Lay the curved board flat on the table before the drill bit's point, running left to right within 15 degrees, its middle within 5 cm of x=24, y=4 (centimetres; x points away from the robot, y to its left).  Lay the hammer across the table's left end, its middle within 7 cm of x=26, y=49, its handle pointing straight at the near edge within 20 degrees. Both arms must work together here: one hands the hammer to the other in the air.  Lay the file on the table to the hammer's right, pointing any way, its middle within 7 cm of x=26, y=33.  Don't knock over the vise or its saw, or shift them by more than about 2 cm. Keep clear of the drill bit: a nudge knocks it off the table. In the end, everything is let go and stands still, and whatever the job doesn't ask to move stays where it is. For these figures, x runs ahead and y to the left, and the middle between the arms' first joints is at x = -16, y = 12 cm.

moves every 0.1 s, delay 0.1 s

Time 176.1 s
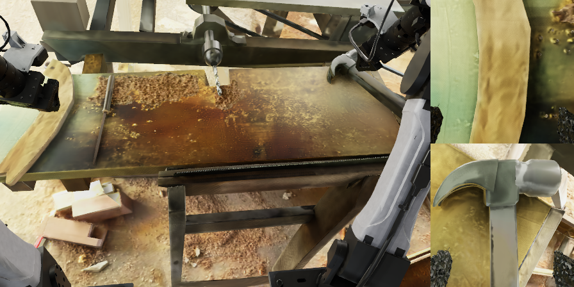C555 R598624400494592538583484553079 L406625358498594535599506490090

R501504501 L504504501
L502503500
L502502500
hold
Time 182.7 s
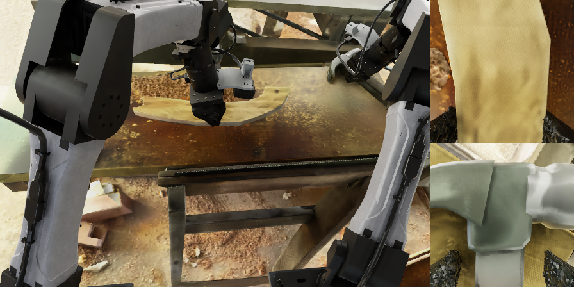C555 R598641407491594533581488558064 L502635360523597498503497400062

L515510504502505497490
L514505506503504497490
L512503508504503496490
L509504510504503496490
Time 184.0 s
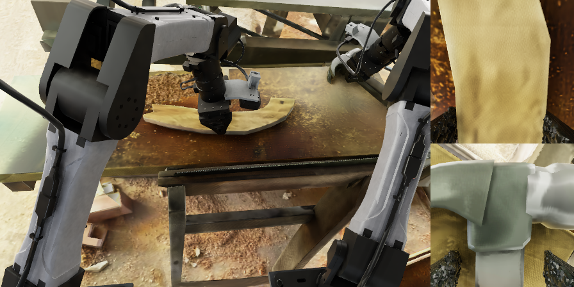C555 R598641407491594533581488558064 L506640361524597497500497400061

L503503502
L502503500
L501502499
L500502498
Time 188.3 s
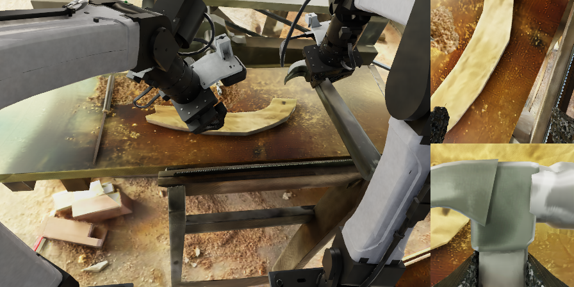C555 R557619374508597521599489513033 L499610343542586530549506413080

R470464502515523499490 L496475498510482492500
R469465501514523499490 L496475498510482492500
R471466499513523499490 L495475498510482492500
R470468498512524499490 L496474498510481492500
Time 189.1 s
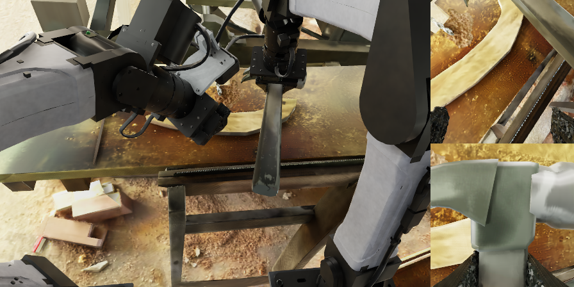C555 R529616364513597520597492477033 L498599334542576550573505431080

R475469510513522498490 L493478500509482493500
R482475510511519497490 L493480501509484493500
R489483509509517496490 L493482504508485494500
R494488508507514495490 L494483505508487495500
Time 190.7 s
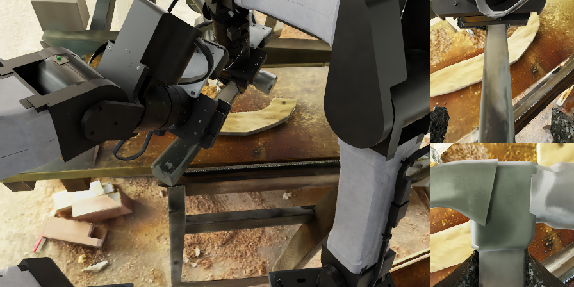C555 R513612362514597521587498451033 L496593331536569563585503448080

R508487512506501493490 L498489506506496498500
R507491509505501494490 L498492505504497498500
R507496505503501495490 L499496503502499499500
R505500501501500496490
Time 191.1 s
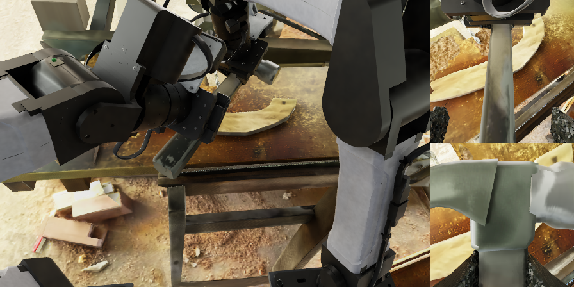C555 R514609365519595526586497450033 L495590332536566567587503450080

R503501500
hold
L500502500
hold
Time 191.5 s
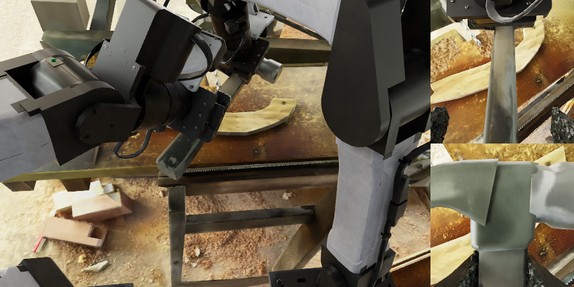C555 R515609365520594526586495450033 L495590332536565567587503450080

hold
hold
hold
L501502499
L501502499
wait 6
L502516504
L504529508500502500500
L505530509
L507525512501502499493
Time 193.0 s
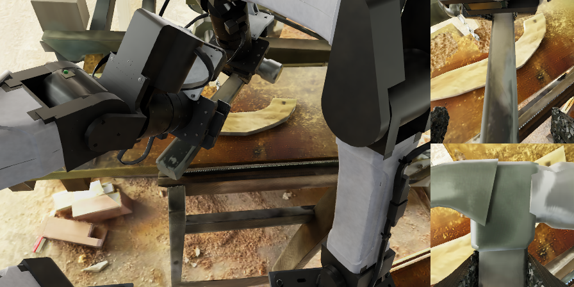C555 R515609365520594526586495450033 L495599332534569564586504449080

L509514515504502497493
L509512515504502497495
L506509512503501498500
L506506511503501498495
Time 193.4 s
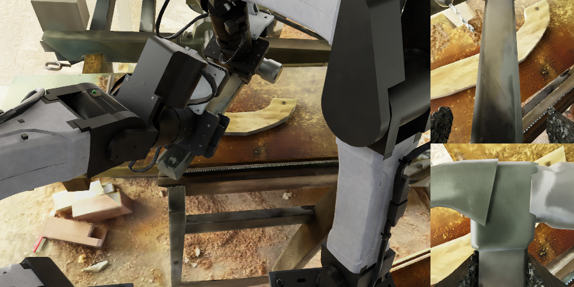C555 R515609365520594526586495450033 L497606335536568564585504448072

L505504511503501497495
L504506510503500498500
L503507509
L504505508
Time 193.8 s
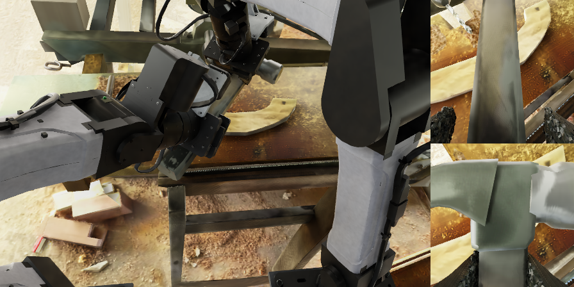C555 R515609365520595526586495450033 L498609336537567564585504448069

L503505507502500499493
L502506506502500499493
L501505505
L500503504501500499487
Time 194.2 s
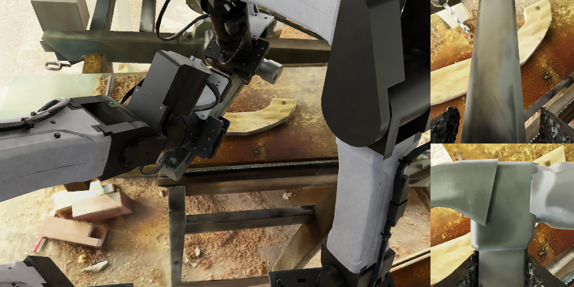C555 R515609365520595526586495450033 L499611337537567565585504448063

L500499505502500499487
L500499504501500499493
L500499504
L499500504
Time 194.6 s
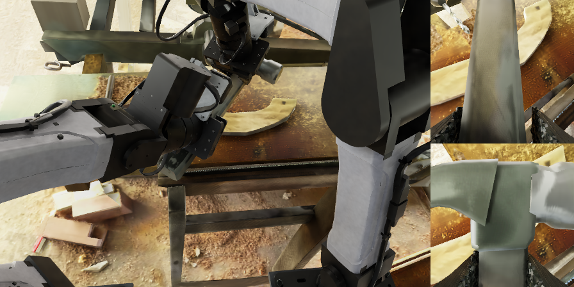C555 R515609365520595526586495450033 L499611337537566565585503448051

L500500503
L500499502501500500460
L501499501501500500460
L501500500500501500463
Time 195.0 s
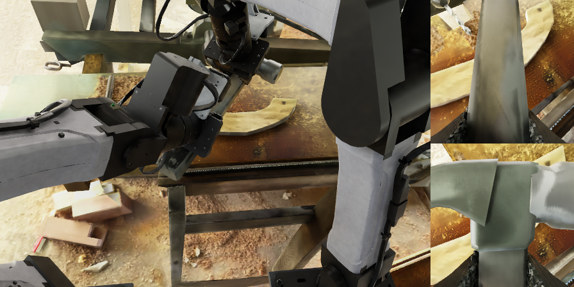C555 R515609365520594526586495449033 L499611338537566566585503448038

L501500500500501500463
L501500500500501500463
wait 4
R500500500500500500540 L500498500501500500490
R500500500500500501540 L500496500502500499490
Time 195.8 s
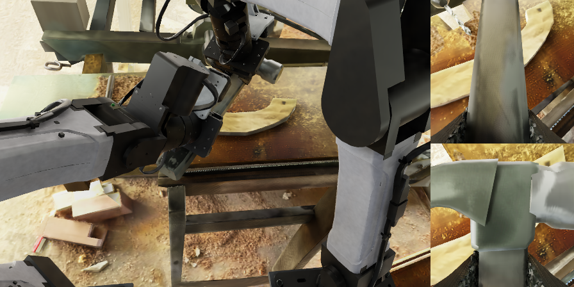C555 R515609365521594526586494450053 L498613337536569563585504447038

R501486499503500499540 L501493500503500499490
R501473497505500499513 L506472509510499493490
R509463495506497499511 L518442526520497484490
R510470492504498500506 L525428537526497480490
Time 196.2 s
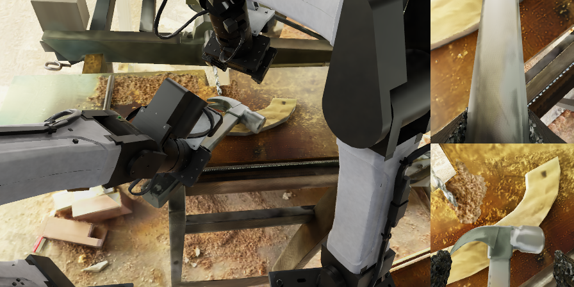C555 R515603367523592533587496451083 L492626328528582550582505444038

R510483490 L525429536525496480490
R506498491496500499500 L525429536525496480490
R504508492494500499500 L525429536525496480490
R503508493494501500500 L525429536525496480490
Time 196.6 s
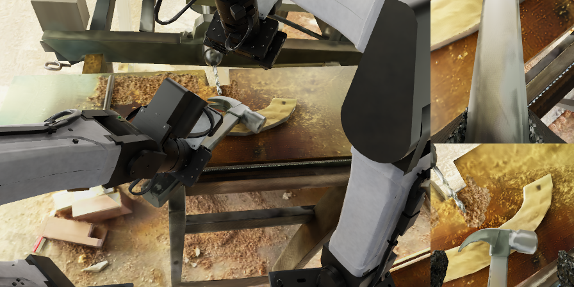C555 R517597366522590537588498452084 L492626328528582550582505444038

R503508493494501500500 L525429536525496480490
R501508494495501500500 L525429536525497481490
R500507496496501501500 L524431536525497481490
R499506498497501501500 L524436535523497482490
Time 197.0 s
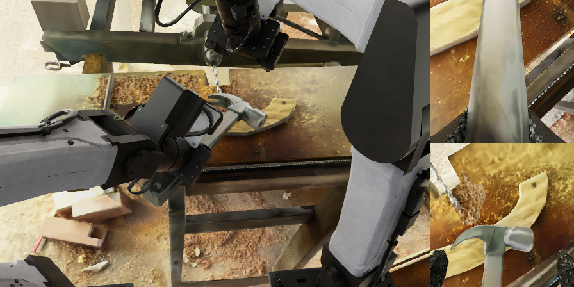C555 R518597364523591535588496452084 L493622329530579553583505444038

R508495496499498501500 L522445531521497484490
R515487496501496500500 L519457526518498486490
R528484493502492501500 L514470520514498489490
R538480489502488502500 L512479515510499491490
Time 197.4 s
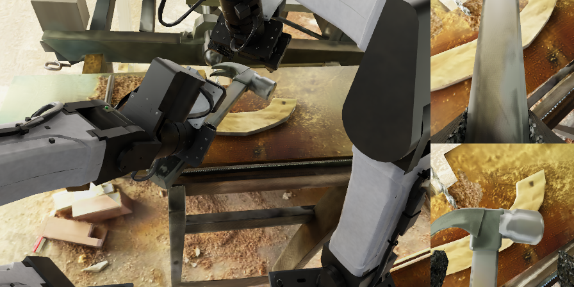C555 R523597363523592533589494455084 L496613335535570563585505447038

R539480488503486503500 L511483512508500492490
R536479493504483503500 L498485511508498492490
R532483495504481504500 L486485512508496492490
R529487497504481504500 L479486511508495492490
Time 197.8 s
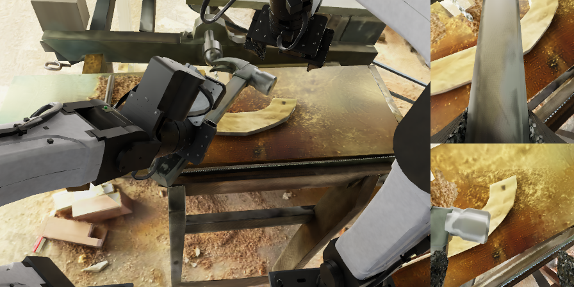C555 R537592358518593533593495463084 L495611335535569564585505448038

R525488499505482504505 L467492509507493493490
R519488500506483503505 L462501507506493495490
R516488501506484503500 L461507504504494495490
R509490503506487503500 L474508502503498496490
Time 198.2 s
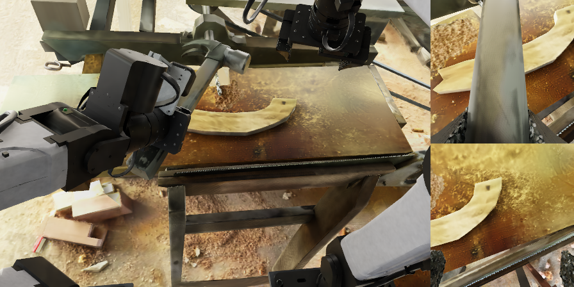C555 R547589356512593534597497475089 L481608338528564571592503461038

R503492505506491502500 L477507503503499497490
R496494506506493502500 L476506503504500497490
R495495506506495502500 L470508503504499497490
R496495506506497502500 L477508502503500497490
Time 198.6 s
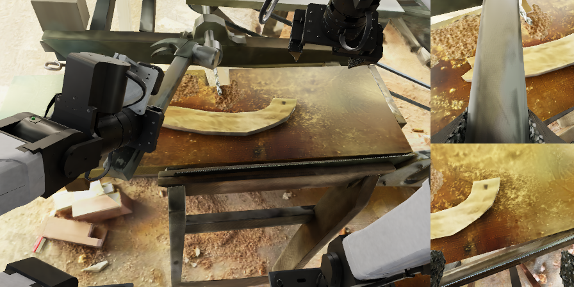C555 R548589356509593534598498481089 L469609339523563574595501469038

R497495506506498502500 L476509504503499497490
R497494506506498502500 L475509506503500497490
R498494506505499501500 L471511505503500497490
R499496504504500501500 L480509505504502498490
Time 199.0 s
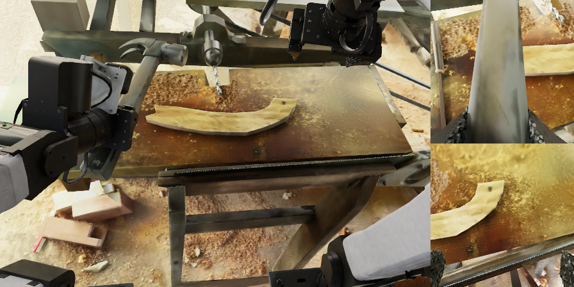C555 R547587356507592538599500483089 L456611340515564575598501480038

R500499503 L481509507504502498490
L481508510505503498490
L477509512505503497490
L484510512505504497490
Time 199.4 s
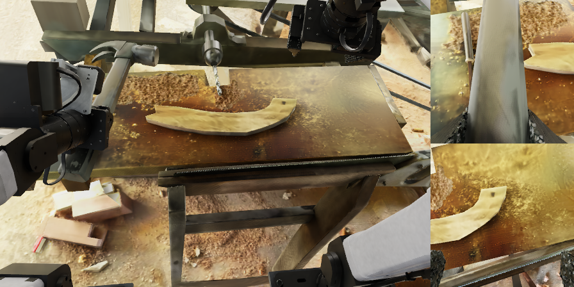C555 R547587357506591540599501483089 L445612341508565576599501488038

L482513513504503497490
L482515514503504497490
L477517516504504497490
L484513515504505497490
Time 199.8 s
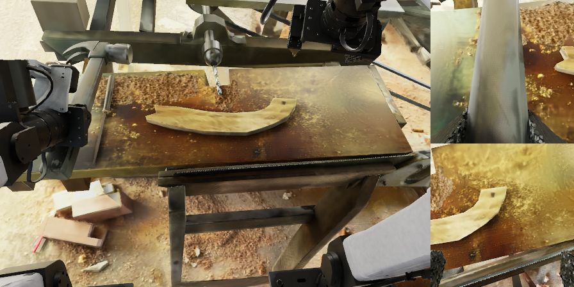C555 R547587357506591540599501483089 L432617342500567574600501499038

L483509517506504498490
L482505519507504498490
L475503523508504498490
L481500522508505498490
